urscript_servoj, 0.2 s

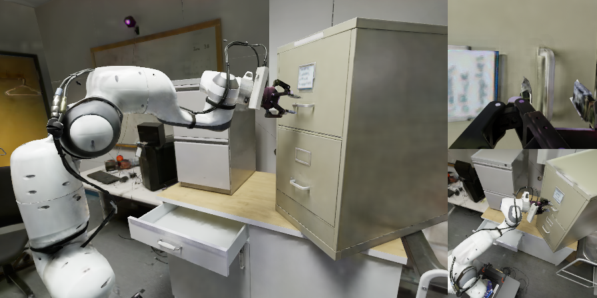R joints -6 -1 -13 -94 -68 144 -22, 671 -332 538, 58 -77 -28, -23 17 -96, 53. Camera -159 -539 586, 81 53 -24, 54 -84 -5
servoj([-0.1000, -0.0133, -0.2261, -1.6386, -1.1799, 2.5070, -0.3840])
rq_move(102)

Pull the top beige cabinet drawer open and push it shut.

servoj([-0.1000, -0.0057, -0.2265, -1.6311, -1.1755, 2.5073, -0.3909])
rq_move(103)
